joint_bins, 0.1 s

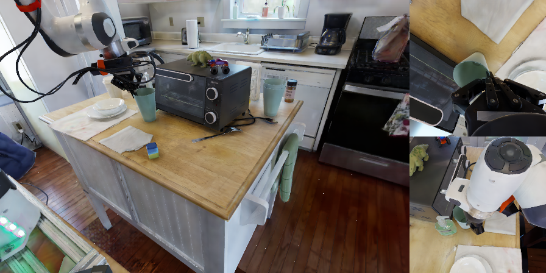R joints -29 10 41 -138 -26 158 3, 534 120 118, 24 -1 -97, -49 86 -13, 3. Camera 12 -551 413, 71 46 -54, 52 -85 -4

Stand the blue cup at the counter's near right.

128 128 128 128 128 128 128 1
